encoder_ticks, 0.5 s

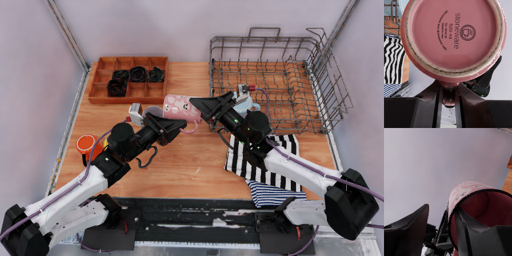R joints 41 73 41 45 -6 76, 278 11 340, 65 72 23, 34 -1 -94, 35. L joints -38 50 32 16 7 -90, 237 51 286, 71 -70 -6, 5 -2 100, 15. Camera -166 -1 948, 50 3 -86, 2 -100 -2
2520,2874,2520,2561,1974,2912,35,1620,2620,2408,2234,2126,1020,15

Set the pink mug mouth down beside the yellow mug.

2443,2753,2507,2374,1913,2806,35,1701,2565,2413,2120,2166,1106,0
